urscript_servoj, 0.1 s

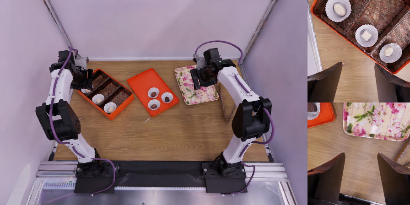R joints 11 100 89 -51 -5 -7, 393 -214 176, 45 17 -88, 35 -94 -1, 59. L joints 13 99 89 -54 7 16, 380 391 181, 47 -2 -88, -5 -100 0, 60. Camera -192 11 952, 53 2 -85, 1 -100 -2
servoj([0.1920, 1.7414, 1.5519, -0.8841, -0.0832, -0.1278]) # right
rq_move(79) # right
servoj([0.2344, 1.7256, 1.5560, -0.9378, 0.1241, 0.2732]) # left
rq_move(78) # left

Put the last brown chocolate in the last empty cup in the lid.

servoj([0.1923, 1.7051, 1.5409, -0.9175, -0.0662, -0.1286]) # right
rq_move(76) # right
